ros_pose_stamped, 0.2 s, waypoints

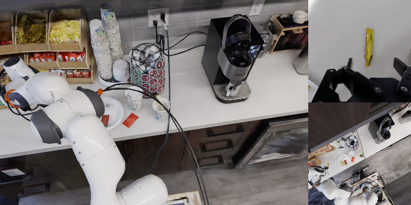R 608 440 65, 0 0 -100, 67 74 0, 84. Camera -147 -64 1078, 58 -6 -81, -12 -99 -1
pose: {position: {x: 0.6085, y: 0.4404, z: 0.0648}, orientation: {x: 0.360, y: 0.933, z: 0.000, w: 0.001}}
gripper: {position: 0.0843}

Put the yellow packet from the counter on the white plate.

pose: {position: {x: 0.6074, y: 0.4407, z: 0.0624}, orientation: {x: 0.360, y: 0.933, z: -0.001, w: 0.000}}
gripper: {position: 0.0804}
